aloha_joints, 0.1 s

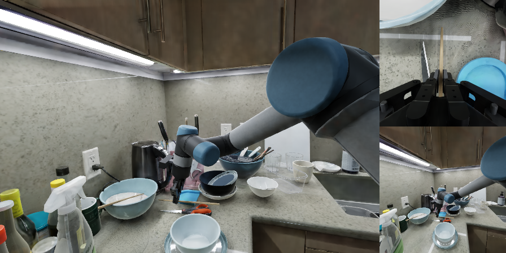R joints -184 -45 75 -130 -82 -40, 788 114 43, 17 13 -98, 60 -80 0, 6. Camera 181 471 441, 80 -58 -15, -59 -81 -4
[-3.212, -0.780, 1.308, -2.261, -1.427, -0.697, 0.07]

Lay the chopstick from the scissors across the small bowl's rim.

[-3.241, -0.837, 1.354, -2.287, -1.389, -0.719, 0.00]
